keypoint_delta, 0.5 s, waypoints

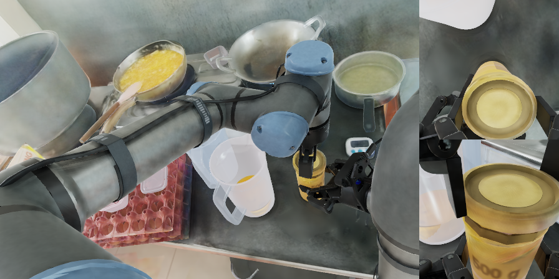R 40 700 403, -65 41 64, 70 0 72, 69. L 41 634 408, -7 100 0, 31 2 95, 76. Camera 778, -24 74 63, 95 31 0

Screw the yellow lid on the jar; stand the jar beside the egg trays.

R500500500510501510491501490 L500507498495499486504499516
